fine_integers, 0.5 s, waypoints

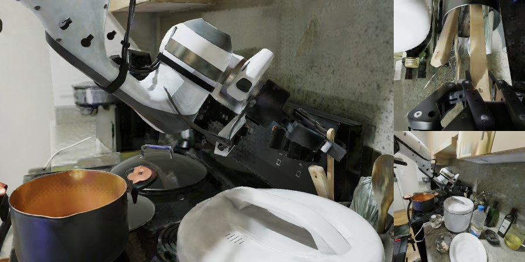R 789 112 299, 69 -51 -52, 59 81 0, 27. Camera 369 -399 494, 31 92 -25, 95 -32 0
78932,11238,29908,6658,20304,-3767,2699

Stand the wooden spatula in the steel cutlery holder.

79375,11301,28708,6874,20565,-3714,0
